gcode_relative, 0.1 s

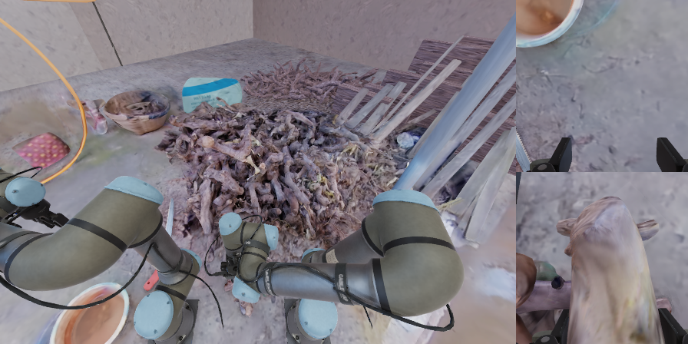R 133 -6 209, -29 -9 -95, -9 99 -6, 73. L 269 700 378, 0 -1 -100, 19 98 -1, 74. Camera -114 -67 1073, 70 0 -71, 0 -100 0

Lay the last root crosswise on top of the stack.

T1 G91 G1 X0.1 Y0.2 Z-0.6 A0.0 B0.0 C0.0 S33.7
T2 G91 G1 X0.0 Y0.0 Z0.0 A0.0 B0.0 C0.0 S73.4
